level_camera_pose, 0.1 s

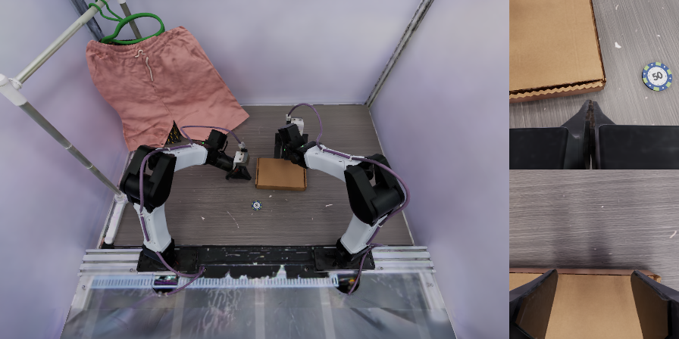R 130 777 525, 2 69 72, 100 1 -4, 69. L -33 795 418, 88 43 -19, -20 -2 -98, 0. Camera 855, -1 87 49, 100 1 0
R532694381502569572600501496069 L492699354588543481480498402000

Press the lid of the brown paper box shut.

R532696382504572569600499496070 L493700353589541481479502402000
